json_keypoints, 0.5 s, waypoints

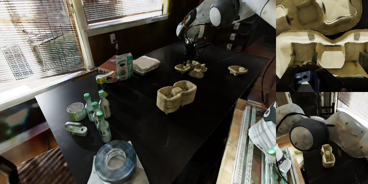R 500 -556 63, -4 2 -100, 26 97 1, 74. Camera 199 506 540, 50 -64 -58, -80 -59 -4
{"arm": {"points": [504.6, -558.9, 182.7, 487.9, -601.7, 62.2, 512.5, -510.8, 63.4]}}

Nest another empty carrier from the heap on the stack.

{"arm": {"points": [511.1, -566.2, 149.5, 494.6, -611.8, 30.2, 520.5, -521.6, 29.0]}}
